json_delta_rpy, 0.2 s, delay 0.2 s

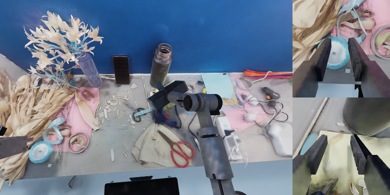R 618 -89 49, 57 15 -81, 48 -86 18, 29. L 391 411 138, 29 1 -96, 2 -100 -1, 21. Camera 306 22 622, 43 -8 -90, -7 -100 6

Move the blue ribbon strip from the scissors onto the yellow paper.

{"right": {"position": {"x": -12.5, "y": 10.8, "z": -1.9}, "rotation": {"roll": -4.2, "pitch": 2.4, "yaw": 12.5}, "grip": 0.33}, "left": {"grip": 0.22}}
